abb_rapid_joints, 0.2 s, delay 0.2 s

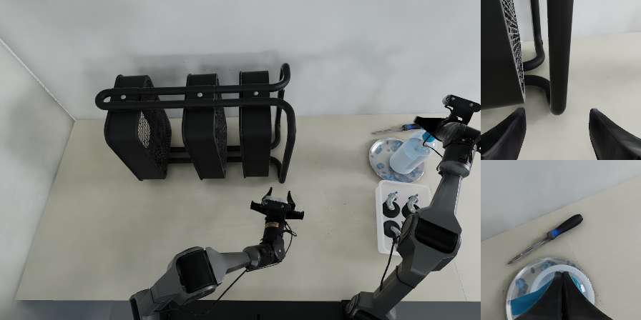R joints -29 119 -117 5 49 -2, 510 -563 260, 61 -31 -73, -45 -89 0, 0. L joints -69 122 -70 -78 -53 46, 350 -85 115, 91 -19 -36, -21 -98 -2, 55. Camera 12 4 1034, 45 4 -89, 1 -100 -4
T_ROB_R: MoveAbsJ [-28.9,118.8,-117.2,4.6,49.3,-2.0], vmax, fine, tool0;
T_ROB_R: g_MoveTo 0.0;
T_ROB_L: MoveAbsJ [-69.1,122.1,-70.0,-78.1,-52.7,45.7], vmax, fine, tool0;
T_ROB_L: g_MoveTo 54.6;

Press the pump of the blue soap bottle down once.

T_ROB_R: MoveAbsJ [-29.0,120.0,-126.9,3.9,57.9,-1.5], vmax, fine, tool0;
T_ROB_L: g_MoveTo 55.1;
